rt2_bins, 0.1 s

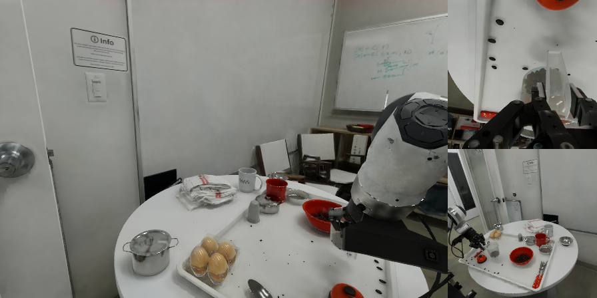R 450 91 133, 19 -51 -84, 93 36 -1, 25. Camera 405 613 437, 62 -75 -25, -76 -65 3

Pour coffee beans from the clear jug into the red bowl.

0 128 128 128 128 128 128 254
